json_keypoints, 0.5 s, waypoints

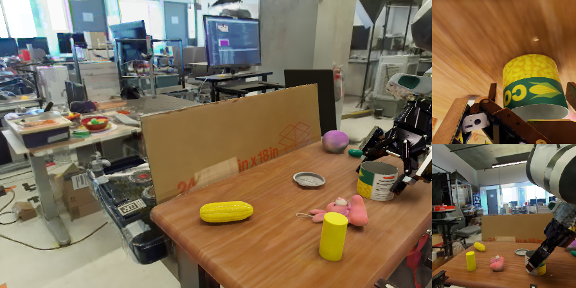R 483 -111 25, 20 54 -82, -94 35 0, 81. Camera 264 424 285, 77 -55 -33, -59 -81 -2
{"arm": {"points": [458.9, -175.9, 123.2, 530.2, -129.0, 24.9, 435.4, -93.9, 24.8]}}

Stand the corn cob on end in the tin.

{"arm": {"points": [456.1, -179.8, 149.6, 528.7, -133.3, 51.3, 431.5, -97.3, 51.2]}}
